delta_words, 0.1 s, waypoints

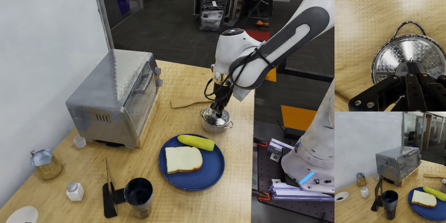R 220 580 611, 5 100 -4, -66 0 -76, 3. Camera 653, 0 68 74, 100 0 0

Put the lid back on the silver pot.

R near 1 tipaway 0 open 23
